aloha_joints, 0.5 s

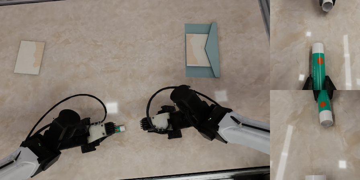R joints 45 106 46 7 -38 -36, 208 -50 28, -10 77 -63, 99 9 -5, 18. L joints -43 99 32 17 26 28, 207 97 14, 11 -73 -68, -99 -14 -2, 18. Camera 156 -6 752, 25 0 -97, -9 -100 -2
[-0.754, 1.721, 0.560, 0.300, 0.462, 0.496, 0.18, 0.777, 1.856, 0.810, 0.127, -0.670, -0.634, 0.19]

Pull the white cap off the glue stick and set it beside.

[-0.755, 1.741, 0.560, 0.329, 0.481, 0.475, 0.03, 0.781, 1.901, 0.804, 0.171, -0.652, -0.624, 0.04]
